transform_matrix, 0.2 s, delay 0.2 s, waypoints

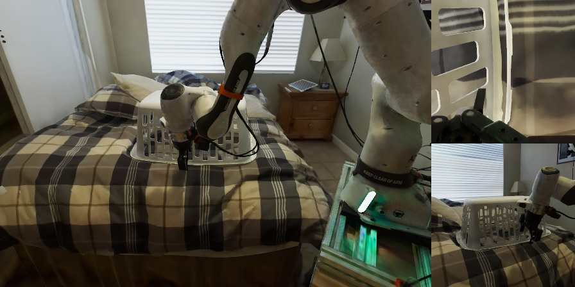R 605 97 98, 21 -37 -90, -46 78 -43, 83. Camera 94 671 566, 49 -74 -46, -83 -56 2
matrix: -0.864 -0.460 0.206 0.605 -0.504 0.779 -0.374 0.097 0.012 -0.427 -0.904 0.098; gripper: 0.083

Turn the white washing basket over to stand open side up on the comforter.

matrix: -0.864 -0.458 0.208 0.611 -0.503 0.782 -0.367 0.077 0.006 -0.422 -0.907 0.072
